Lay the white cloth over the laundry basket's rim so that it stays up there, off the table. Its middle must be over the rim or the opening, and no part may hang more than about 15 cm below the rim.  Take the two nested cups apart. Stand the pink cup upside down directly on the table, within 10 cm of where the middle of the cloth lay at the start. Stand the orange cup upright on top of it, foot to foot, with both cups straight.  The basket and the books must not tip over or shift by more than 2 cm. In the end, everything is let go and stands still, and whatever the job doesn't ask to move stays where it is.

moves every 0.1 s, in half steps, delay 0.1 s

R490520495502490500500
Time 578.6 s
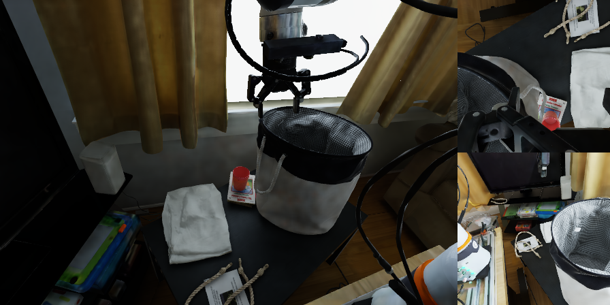C538 R532572376515597483402512484088e584470291

R483542491502482500500
R471566486504470500500
R467582484506462498500
R471578486506462498500
R471580486506462498500
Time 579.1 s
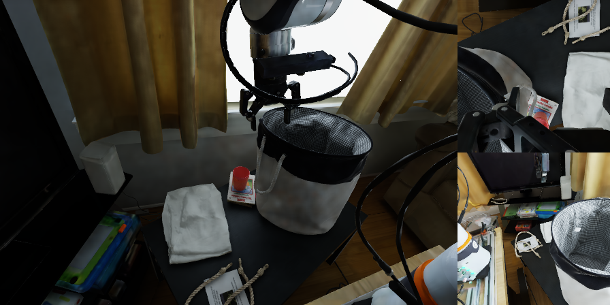C538 R526583373517598487406512469088e582471293

R471580488506460500500
R473576490506462500500
R471578490506460500500
R469580490506458500500
R469576490506460500500
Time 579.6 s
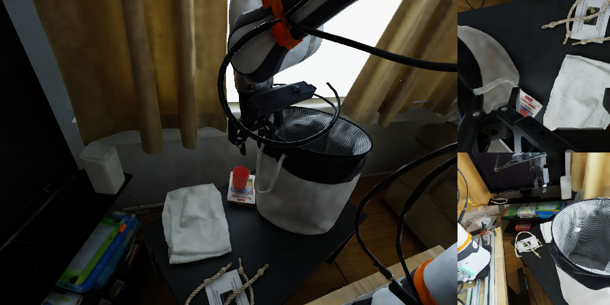C538 R520597370519598494415513449088e579472298

R467578488506460500500
R467582488506460500500
R469576490504462500500
R467580488504460500500
R463582488504458500500
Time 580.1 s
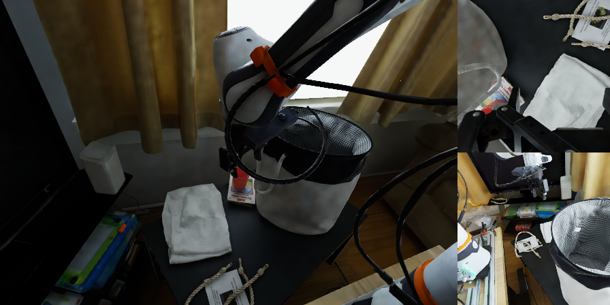C538 R514612366519598502429515431088e574475305

R465576490504460500500
R463580488504460500500
R461582487504460500500
R463578488506464502500
R461582487506466502500
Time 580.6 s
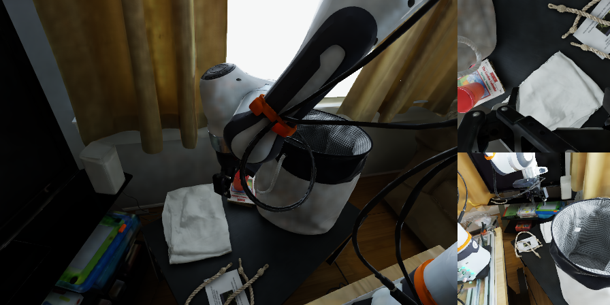C538 R508625363518598509447517417088e568479313

R458584491506466502500
R460580493506468500500
R456582495506468500500
R452584497506466500500
R454580499506468502500
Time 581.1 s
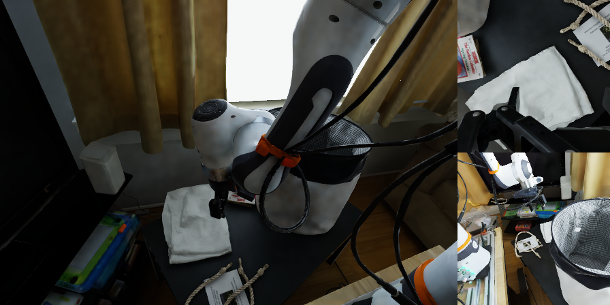C538 R502640359515598515469519407088e560486321

R452584499506468502500
R452588499508466503500
R454584499508468503500
R452586497508468503500
R450588497508466503500
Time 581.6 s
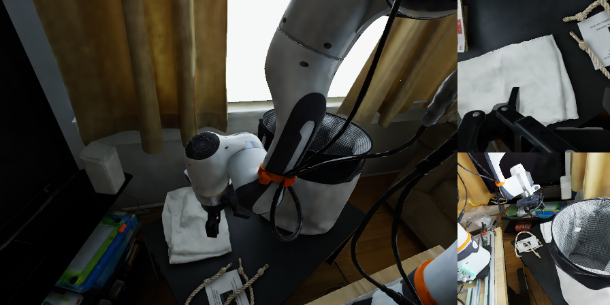C538 R496655356510597521491522403088e550496327

R452584499508468503500
R454588499506470504500
R456592501504470504500
R456598501504470506500
R464576506504480504500
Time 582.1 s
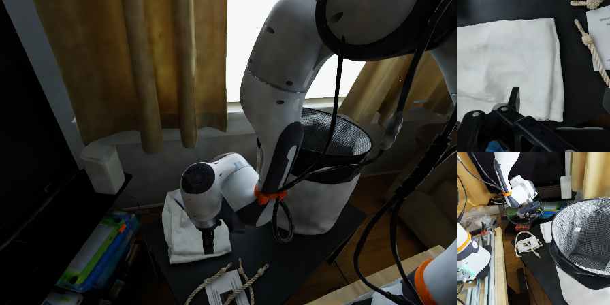C538 R490670353505597525512524404088e540508329

R470578506502486506500
R472576506499490508500
R475574508497490508500
R479570509497492508500
R481558509499494508500
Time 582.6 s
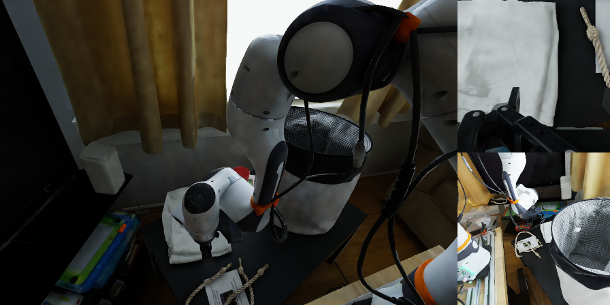C538 R486683352500597524521524405088e533520331

R481548509499496508500
R483538509500498506500
R484532507
R488528507500500506500
R488526507500500506500
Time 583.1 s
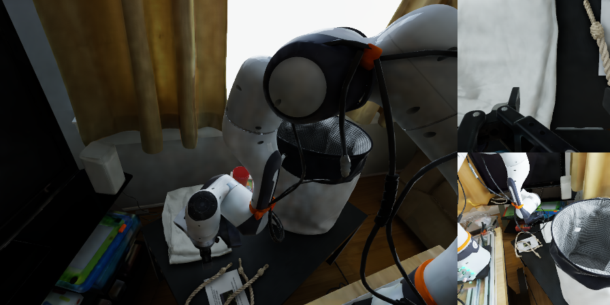C538 R485691352498597523522523405088e531527333

R490524507
R491524509498500506500
R492520507
R492514507
R492508507
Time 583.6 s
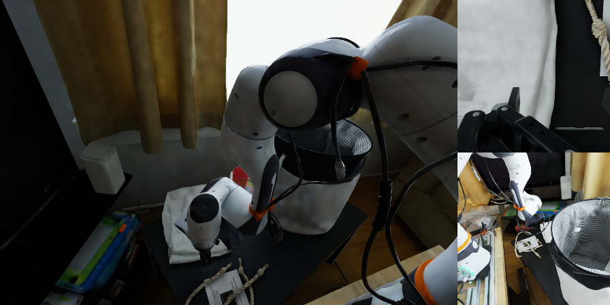C538 R485695352497598522522522405088e530531333

R492504507
R493502508
R493502508
R496504506
R498504504
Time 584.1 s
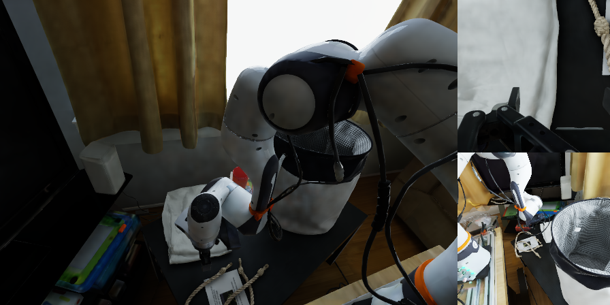C538 R484695353495598521522522405088e530532334

hold
hold
hold
hold
hold
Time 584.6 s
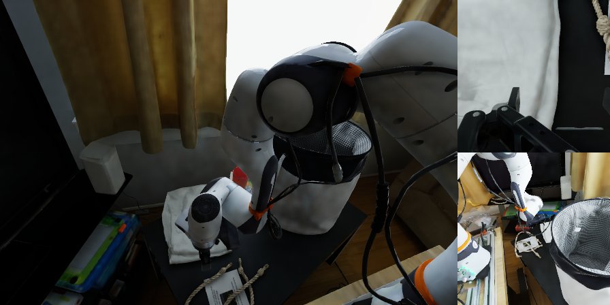C538 R484696353495598521522522405088e530533334

hold
hold
hold
R499514508500500500488
R497530516500500500488
R494546524500500500478
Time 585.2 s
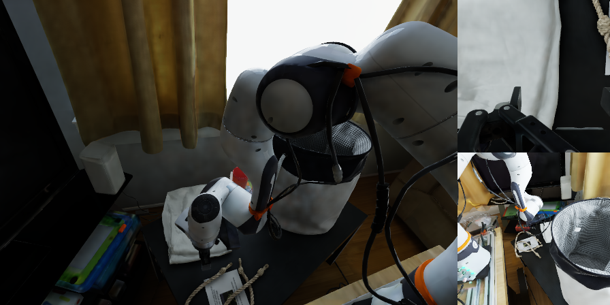C538 R484696353495597522522522405080e530534334

R492558528500500500487
R492562528500500500477
R492562526498500500487
R493548520498498500490
R493542516498498500494
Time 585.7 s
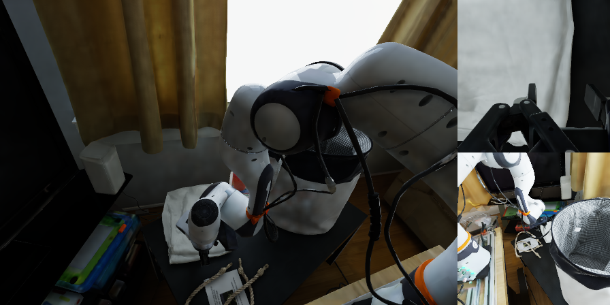C538 R484704357495597523521524405054e529541335

R493536512
R495528508
R496526506
R498524504
R498522504
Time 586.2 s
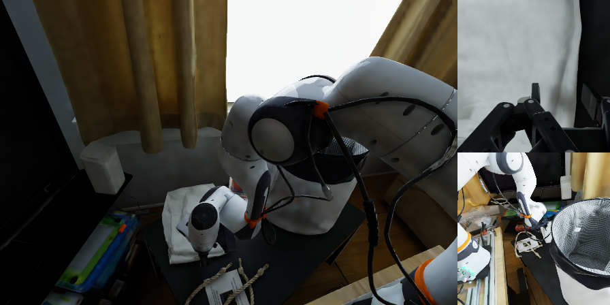C538 R483710359495597523521524405050e529548336

R500524502
R500524502
R500520502
R500516502
R500510504
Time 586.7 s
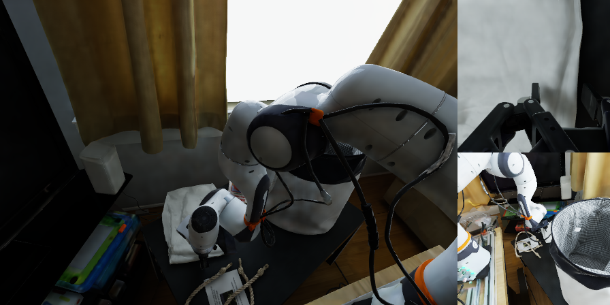C538 R483713359495597523521524405050e529550336

R498506504
R500504502
R500504502
R500504500
R500504498
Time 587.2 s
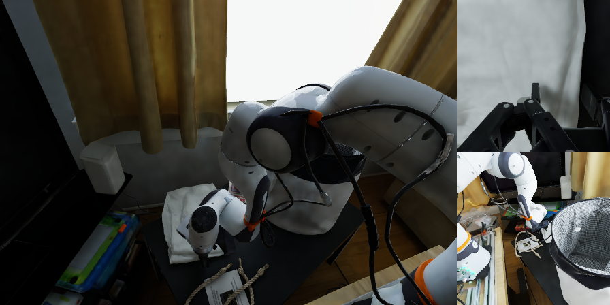C538 R483713359495597523521524405050e529551336

R498502496
R498502496
R498500496
hold
hold
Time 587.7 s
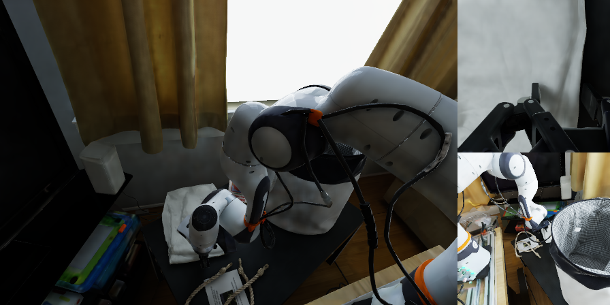C538 R483714359495597522522523405050e530552337

hold
R500500500500500498460
R500500500500500498460
R502500500500500498460
R504500502502500498463
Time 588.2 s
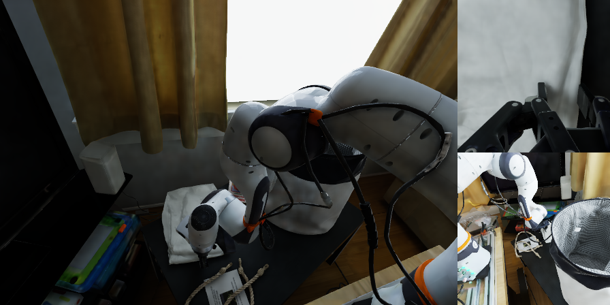C538 R482714359495598521522522405033e530552337

R506500504502502498472
R508500505502502498481
R508500505502502498490
R506500504502502498491
R504500502502500500491
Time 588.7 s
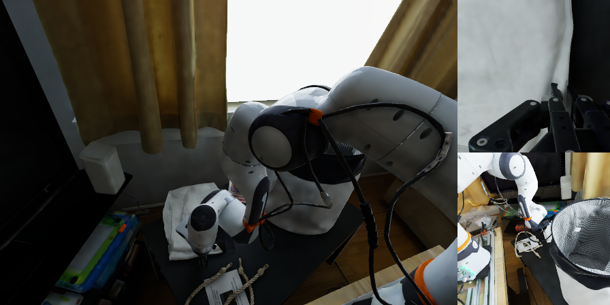C538 R482714359495597522522522405010e530552337

hold
hold
hold
hold
hold
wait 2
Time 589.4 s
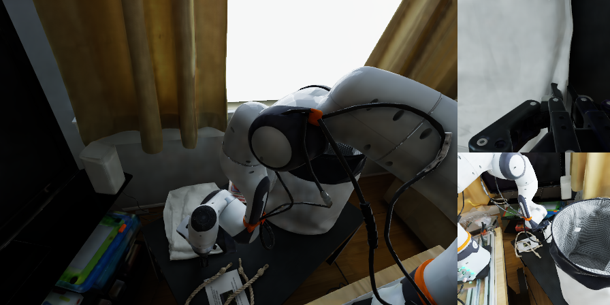C538 R483714359495597522522523405010e530552337

hold
hold
hold
hold
hold
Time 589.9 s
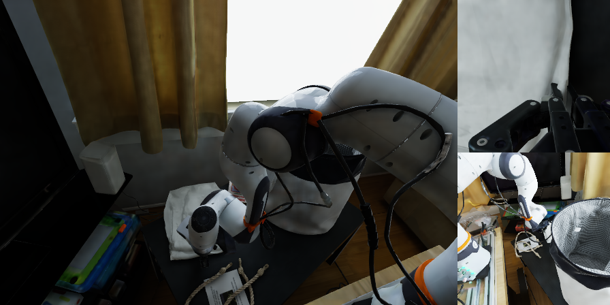C538 R483714359495597523522523405010e530552337

hold
hold
R496474504
R495450510
R495420516
R499396520
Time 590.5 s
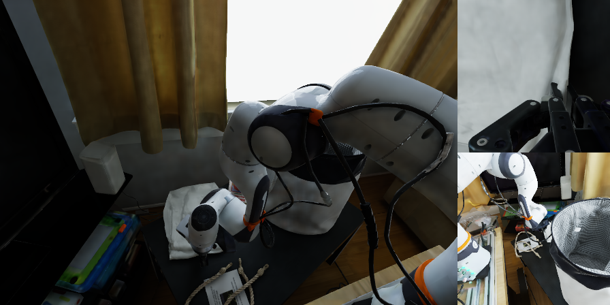C538 R482711360494597523522524405010e530548337

R502374528502504498491
R506362534
R507352545506506496491
R509346551510508495491
R511342553514508493491
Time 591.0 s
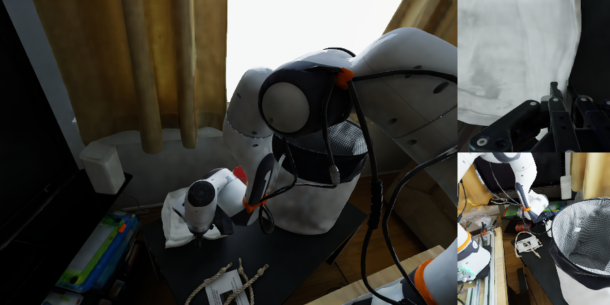C538 R478692368492596526517527405010e533533337

R511340553516510493491
R513340553516510493491
R514340555516510493491
R517342553516510493491
R519342549514510493491
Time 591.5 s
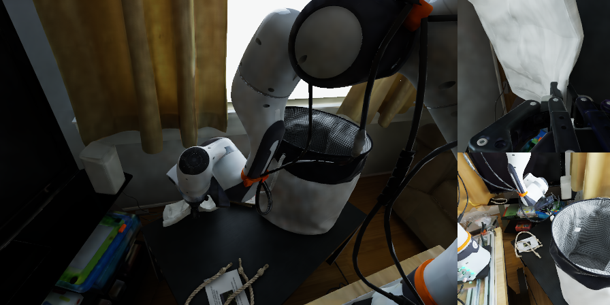C538 R475664381493592538509538408010e539514333

R521340541513510491491
R524338538513510491491
R528334528511508491491
R531334522511508491491
R535332514509506491491
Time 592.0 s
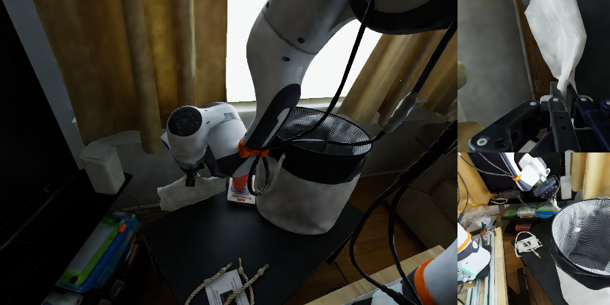C538 R473633392495587548501548413010e549496325

R540332509507506490491
R542332501507504488491
R544334499505504488491
R542334495505504488491
R542336495505504488491
